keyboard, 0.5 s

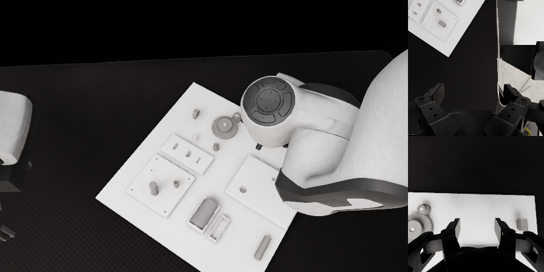R 156 700 402, 21 91 36, 85 1 -52, 51. L -243 449 167, 1 100 0, 2 0 -100, 85. Camera 771, 0 87 50, 100 0 0

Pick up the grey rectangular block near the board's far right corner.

R> d33 f6 s24 i6 q1 l4 x9
